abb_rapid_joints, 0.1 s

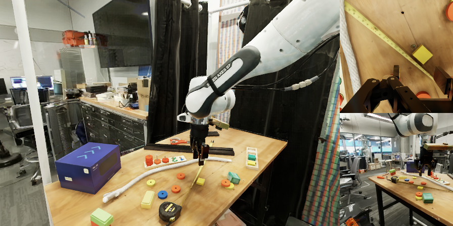R joints 4 2 -10 -130 3 131 -69, 516 -47 91, -1 2 -100, -88 48 2, 51. Camera 125 469 470, 71 -66 -25, -68 -73 -3
MoveAbsJ [4.0,2.1,-9.9,-129.8,2.7,130.9,-69.2], vmax, fine, tool0;
g_MoveTo 50.6;

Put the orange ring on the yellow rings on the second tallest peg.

MoveAbsJ [2.8,-5.9,-10.9,-138.7,-1.1,132.7,-69.2], vmax, fine, tool0;
g_MoveTo 49.9;
